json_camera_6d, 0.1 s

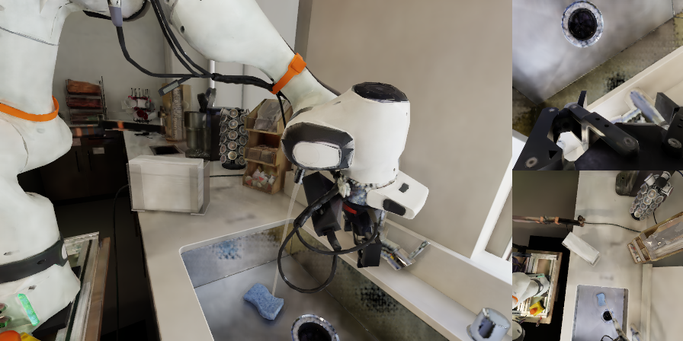R 216 169 509, 15 80 58, 2 -58 81, 88. Camera 422, 6 -95 -31
{"arm": {"position": [0.216, 0.169, 0.509], "rotation": [-0.988, 0.110, 0.105, 0.021, -0.584, 0.811], "gripper": 0.088}}

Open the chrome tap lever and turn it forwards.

{"arm": {"position": [0.266, 0.163, 0.507], "rotation": [-0.980, 0.195, 0.047, -0.081, -0.599, 0.796], "gripper": 0.088}}
